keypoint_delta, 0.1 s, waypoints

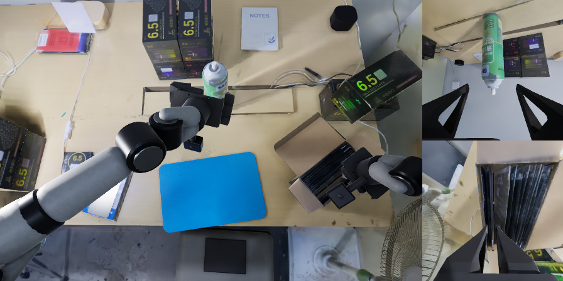R 332 648 90, 0 100 0, -57 0 82, 16. L -26 521 276, 21 61 76, -96 0 27, 89. Camera 750, -3 96 29, 100 4 0

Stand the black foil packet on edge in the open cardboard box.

R497499499498501505503501497 L500500501501500499501498500
